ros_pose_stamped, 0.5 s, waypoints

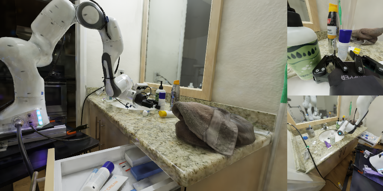R 500 -427 35, 15 -98 -16, -99 -15 2, 60. Camera -221 -821 208, 80 58 -14, 59 -80 6
pose: {position: {x: 0.5004, y: -0.4268, z: 0.0354}, orientation: {x: 0.583, y: -0.491, z: 0.486, w: 0.426}}
gripper: {position: 0.0604}

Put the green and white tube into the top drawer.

pose: {position: {x: 0.4868, y: -0.3765, z: 0.0753}, orientation: {x: 0.579, y: -0.532, z: 0.464, w: 0.409}}
gripper: {position: 0.0591}
